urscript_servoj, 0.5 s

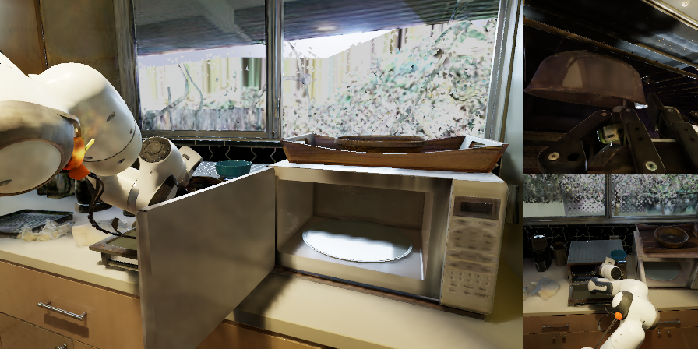R joints 118 -41 -112 -119 -26 185 -29, 749 78 183, 72 43 -54, -56 82 -10, 20. Camera 35 -596 426, 86 48 -18, 49 -87 -1
servoj([2.0622, -0.7157, -1.9588, -2.0730, -0.4562, 3.2375, -0.5070])
rq_move(196)

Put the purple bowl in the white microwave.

servoj([2.0347, -0.7097, -1.9325, -2.0844, -0.4580, 3.2215, -0.5056])
rq_move(255)
